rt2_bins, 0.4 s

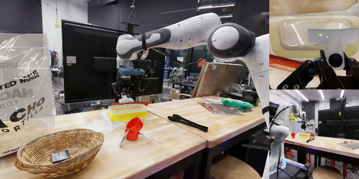R 671 161 125, -1 -1 -100, 13 99 -1, 32. Camera -22 603 334, 79 -59 -18, -59 -80 6

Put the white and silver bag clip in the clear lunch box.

0 128 129 92 129 128 133 255
